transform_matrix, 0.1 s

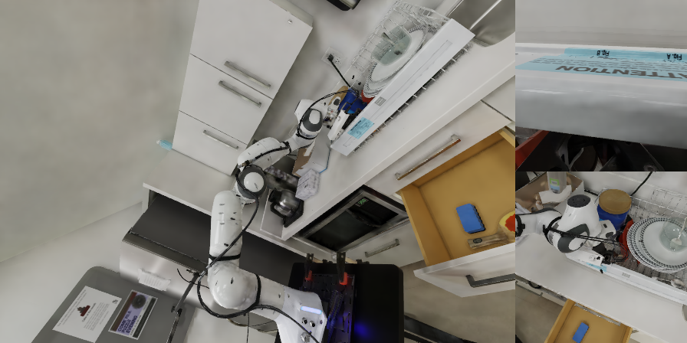R 777 -206 29, 5 -22 -97, -26 94 -22, 54. Camera -13 -764 542, 50 85 -15, 31 -34 -89
matrix: -0.965 -0.257 0.054 0.777 -0.263 0.940 -0.217 -0.206 0.006 -0.224 -0.975 0.029; gripper: 0.054

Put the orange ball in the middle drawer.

matrix: -0.964 -0.260 0.063 0.781 -0.268 0.940 -0.210 -0.210 -0.005 -0.219 -0.976 0.023
